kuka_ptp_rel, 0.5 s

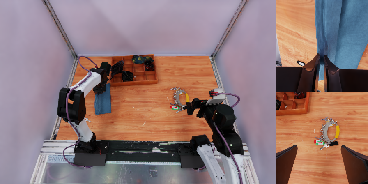R joints 10 18 46 -46 1 8, 176 -271 263, 94 15 -32, 12 -98 -13, 88. L joints -13 101 74 -52 -29 -16, 332 304 94, 26 43 -87, 16 -90 -39, 9. Camera -174 2 954, 51 3 -86, 2 -100 -2

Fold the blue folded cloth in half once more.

L: PTP_REL {A1 17.33, A2 -4.71, A3 -1.02, A4 2.19, A5 13.51, A6 14.70}
L: GRIP(0.0)
